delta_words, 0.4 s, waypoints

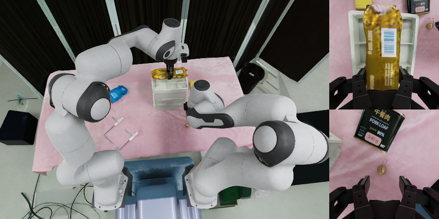R 171 1024 487, 0 100 -1, 65 0 -76, 52. L 36 859 682, 0 100 0, 11 1 -99, 49. Camera 1145, 1 88 47, 100 -1 0

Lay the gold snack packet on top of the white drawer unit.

R left 8 down 16 near 2 cw 4 open 1 L right 2 down 31 near 2 cw 1 open 21
